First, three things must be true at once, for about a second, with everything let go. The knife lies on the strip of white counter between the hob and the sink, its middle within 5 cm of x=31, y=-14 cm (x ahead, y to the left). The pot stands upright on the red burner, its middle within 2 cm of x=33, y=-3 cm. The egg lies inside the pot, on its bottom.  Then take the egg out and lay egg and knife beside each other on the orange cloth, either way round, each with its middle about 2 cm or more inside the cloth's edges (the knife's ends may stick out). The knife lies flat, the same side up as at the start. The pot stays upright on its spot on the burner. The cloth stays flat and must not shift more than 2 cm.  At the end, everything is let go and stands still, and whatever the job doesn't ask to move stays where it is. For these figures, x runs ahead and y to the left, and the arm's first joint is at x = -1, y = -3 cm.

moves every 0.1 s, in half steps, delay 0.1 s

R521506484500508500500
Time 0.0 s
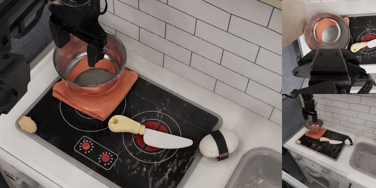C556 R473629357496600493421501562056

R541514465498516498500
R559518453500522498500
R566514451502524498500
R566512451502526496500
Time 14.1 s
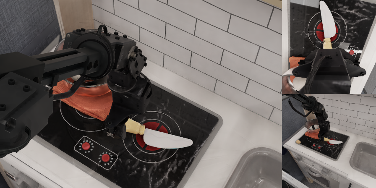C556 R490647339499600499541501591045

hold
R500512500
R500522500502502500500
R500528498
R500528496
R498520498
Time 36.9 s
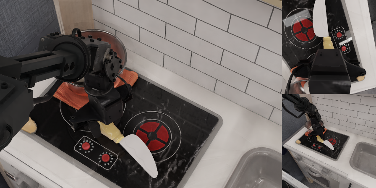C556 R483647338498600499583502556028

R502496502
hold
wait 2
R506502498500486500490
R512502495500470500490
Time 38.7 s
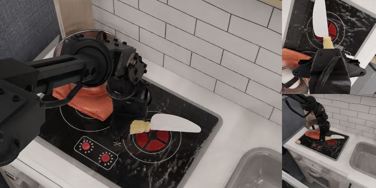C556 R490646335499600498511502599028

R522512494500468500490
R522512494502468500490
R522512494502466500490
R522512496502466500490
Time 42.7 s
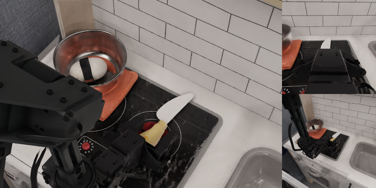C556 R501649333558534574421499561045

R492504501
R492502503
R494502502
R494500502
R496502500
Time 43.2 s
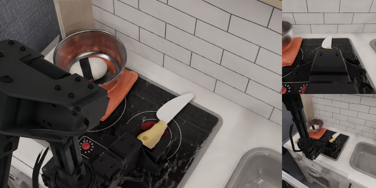C556 R501649333557535575421499561045

hold
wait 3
R500502500
R500504502
R500504504
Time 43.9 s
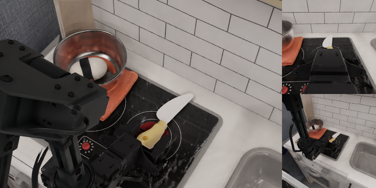C556 R500650333556535575420499561045

R502504504
R502504504
R502506504
R504506504
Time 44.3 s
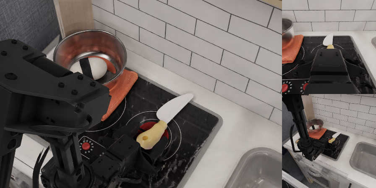C556 R500651333556535575420498560045

R504508504
R504508504
R502510502
R504508502
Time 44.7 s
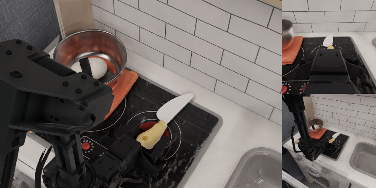C556 R500651334557533576420498560045

R504506502
R500500500500500500500
hold
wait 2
R502502502500500500460
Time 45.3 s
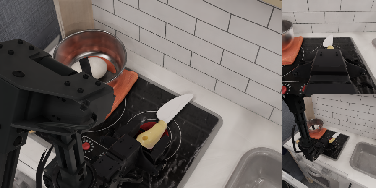C556 R500651334557533576420498560045

R502502500500500500460
R502502500500500500467
R500502500500500500471
R500500500498500500471
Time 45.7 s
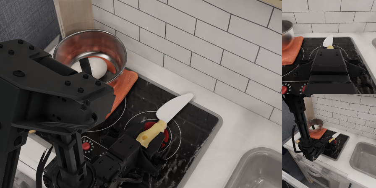C556 R500651334557533576420498560029

R500500500500500500471
R502494500
R502486500
R500476500
R500468500
R498462500
R500454502
R500466502
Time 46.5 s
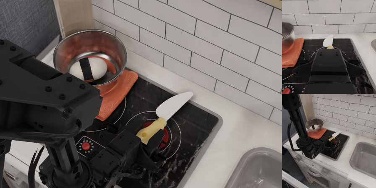C556 R500647334556536575420498560029

R500480500
R498492498
R498494498
R500494498
R500492498
R498494500
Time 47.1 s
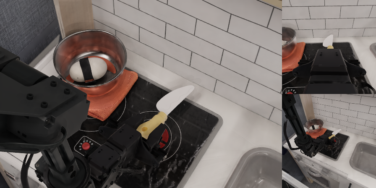C556 R500644334556534575420497560029

R500496500
hold
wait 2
R508490495496498494490
R515482491491494489490
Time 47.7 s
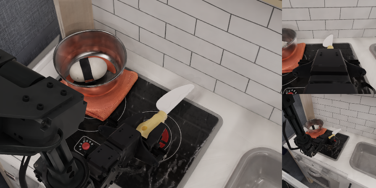C556 R500644334556535575420499560029

R533472481486490477490
R550468468482490469490
R565472457482492469490
R569478455484494473490
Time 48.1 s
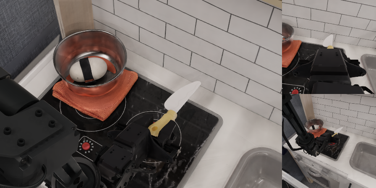C556 R506639330553535577415520549029

R561484461488498479490
R554488468491500481490
R544490475491498481490
R539492479491496485490
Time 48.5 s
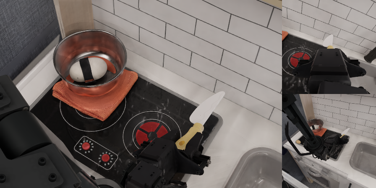C556 R515638323554535576417535543029

R533492483493496486490
R529492488495498486490
R519494493497500492490
R516496493495498490490
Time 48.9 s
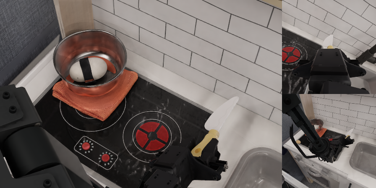C556 R519637321555535576418542540029

R516498493491494487490
R519498493491494483490
R521498490491494483490
R516498493493496488490
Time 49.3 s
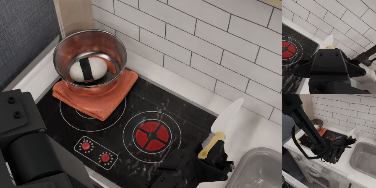C556 R521637319555534576422552533029

R512498495479488467490
R508498499462476443490
R506500502453466429490
R506500502446464422490
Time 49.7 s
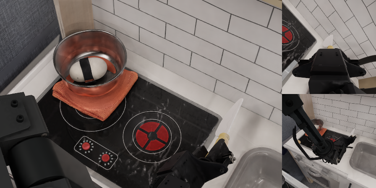C556 R523636318555533577443582505029

R506500500444464418490
R504500500444464418490
R504500502444462418490
R504502502444462418490
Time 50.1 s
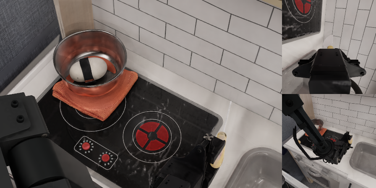C556 R523635318553533578505591458029

R504502502444464418490
R504502502444464418490
R504500502446466424490
R504502500451468430490
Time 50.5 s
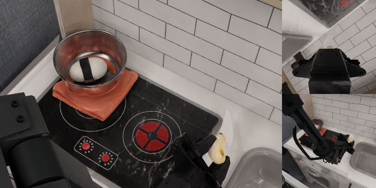C556 R524634319552533579559552439029

R504500502462474445490
R504500502473482458490
R504500502486492479490
R504498502
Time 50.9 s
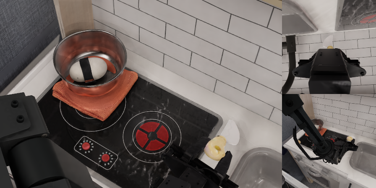C556 R523634319551535578581509443029

R504500502
hold
hold
R504500500
hold
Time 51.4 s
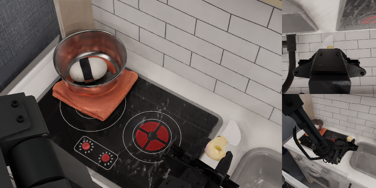C556 R524634319552534578581509442029

R504506500
R504512498
R504512498498498500490
R504516498
R506514496
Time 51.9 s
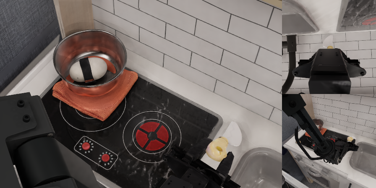C556 R525635319552535578581509442029

R504516496
R500514496498498500490
R498512496
R496514494
